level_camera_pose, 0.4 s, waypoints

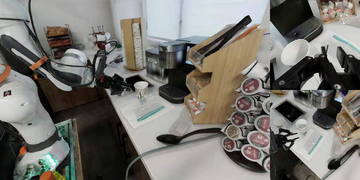R -65 323 614, 90 43 12, -4 34 -94, 26. Camera 477, -5 49 87, 100 9 0
R484581403590543512496534406026

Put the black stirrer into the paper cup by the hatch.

R487586405589544511495535407026
